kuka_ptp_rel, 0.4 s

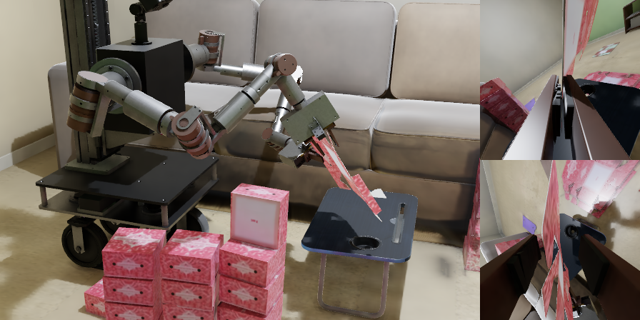R joints -18 65 54 -80 45 97 110, 654 -196 618, 52 21 -83, -76 -32 -56, 40. L joints 10 61 44 -99 41 70 -110, 572 118 468, 85 -53 -5, -48 -72 -49, 3. Camera 944 -1739 1142, -32 88 -34, 94 34 0

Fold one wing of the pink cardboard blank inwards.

R: PTP_REL {A1 -0.30, A2 0.20, A3 -0.12, A4 0.63, A5 -0.31, A6 -0.71, A7 -0.30}
R: GRIP(39.8)
L: GRIP(0.0)
